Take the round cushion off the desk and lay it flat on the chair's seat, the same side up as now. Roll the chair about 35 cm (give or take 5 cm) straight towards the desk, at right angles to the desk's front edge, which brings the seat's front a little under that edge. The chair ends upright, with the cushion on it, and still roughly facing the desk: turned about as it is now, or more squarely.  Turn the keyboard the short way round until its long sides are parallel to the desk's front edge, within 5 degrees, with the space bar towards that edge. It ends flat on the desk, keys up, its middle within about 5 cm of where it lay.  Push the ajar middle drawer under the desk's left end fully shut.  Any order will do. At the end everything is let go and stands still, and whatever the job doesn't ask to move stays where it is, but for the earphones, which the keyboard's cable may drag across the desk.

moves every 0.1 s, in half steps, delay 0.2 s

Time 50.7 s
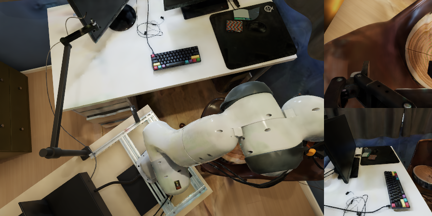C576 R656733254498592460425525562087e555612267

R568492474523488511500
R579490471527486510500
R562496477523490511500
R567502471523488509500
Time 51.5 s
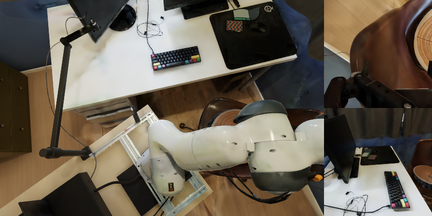C576 R675725243499598478420512559087e563618257

R555520484520488505500
R550522489520488505500
R544522490518488505500
R538520491516490504500
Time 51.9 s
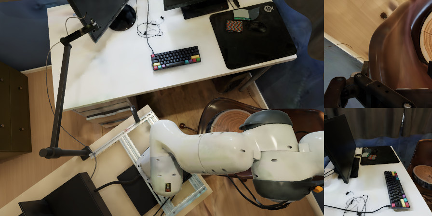C576 R683725238501599486418509557087e567623253

R531518494516490504500
R527518498516490504500
R525518497514490504500
R523516497514492504500
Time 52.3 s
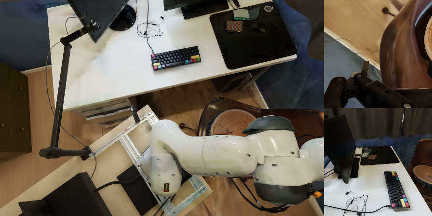C576 R687725236503599490417508555087e570627250

R523518497514492504500
R516516500513492506500
R512516502511492506500
R507516505509494505500
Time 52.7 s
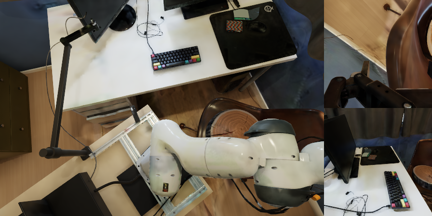C576 R690726234504600492416508554087e571630248

R505516507509494505500
R503516508509494507500
R503516507509494507500
R506512503508496503500
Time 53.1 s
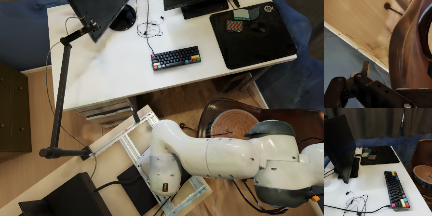C576 R691726234504600493416507554087e572631248

R510504499
R508498501
R504492503
R501492504
